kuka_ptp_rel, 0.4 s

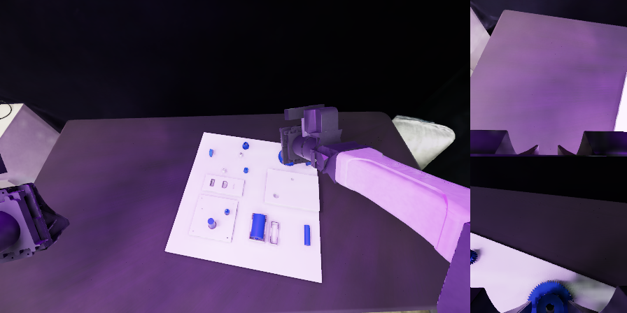R joints 5 121 82 -6 -1 0, 521 -200 33, 70 7 -71, 11 -99 0, 44. L joints 13 74 65 -40 3 3, 319 313 182, 65 9 -75, 14 -99 0, 24. Camera 210 -1 554, 52 -5 -85, -9 -100 0

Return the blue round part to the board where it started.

R: PTP_REL {A1 3.27, A2 -1.50, A3 0.96, A4 0.58, A5 1.99, A6 2.12}
R: GRIP(34.5)
L: GRIP(24.5)
